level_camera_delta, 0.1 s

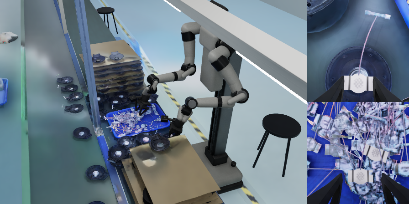R -97 1192 1626, -39 90 -20, -49 -1 87, 55. L 105 1196 1395, -43 90 5, 11 0 99, 38. Base. Camera 1245, 0 56 83, 100 0 0

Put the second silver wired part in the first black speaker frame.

R501501499499500499501 L500500500500500500462 B500500500
